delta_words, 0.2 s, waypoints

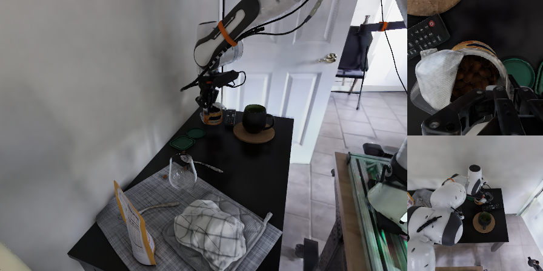R 3 437 862, -2 100 1, -62 -1 -79, 10. Camera 545, -2 54 84, 100 3 0

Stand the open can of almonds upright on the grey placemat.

R right 7 up 5 near 5 tipnear 1 tipright 1 close 10
